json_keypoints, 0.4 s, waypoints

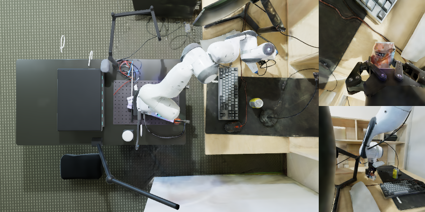R 624 312 68, 9 6 -99, -58 81 0, 71. Camera 4 -25 1945, 0 0 -100, 100 1 0
{"arm": {"points": [613.3, 304.2, 187.1, 650.5, 274.8, 67.8, 597.3, 349.1, 67.8]}}

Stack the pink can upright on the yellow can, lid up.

{"arm": {"points": [628.3, 274.5, 241.7, 660.3, 209.5, 135.8, 592.3, 267.3, 118.7]}}
